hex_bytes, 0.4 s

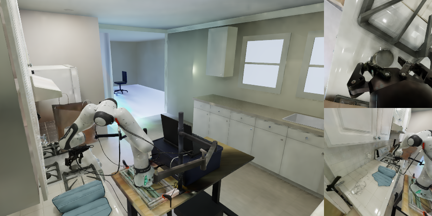R -706 882 1332, 0 100 0, -47 0 -88, 89. Camera 887, 0 28 96, 100 0 0

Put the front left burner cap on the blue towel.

8067FA868800800800000
